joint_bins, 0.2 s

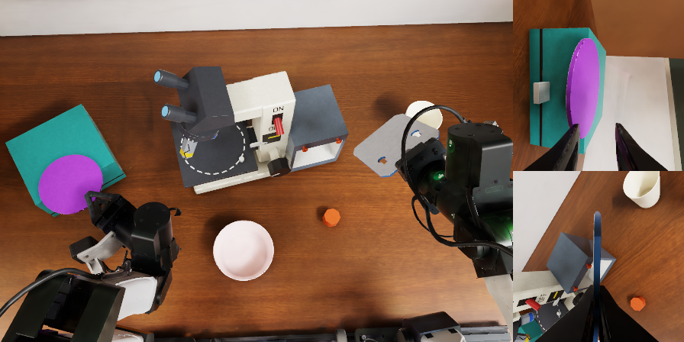R joints 8 57 61 -50 2 58, 285 -218 268, 70 6 -72, -54 -61 -58, 4. L joints -15 86 8 55 -64 -109, 279 327 119, 63 75 -20, 13 15 98, 31. Camera 24 44 888, 37 -3 -93, -4 -100 1

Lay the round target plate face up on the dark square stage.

122 142 141 122 129 152 0 128 128 128 128 128 128 83
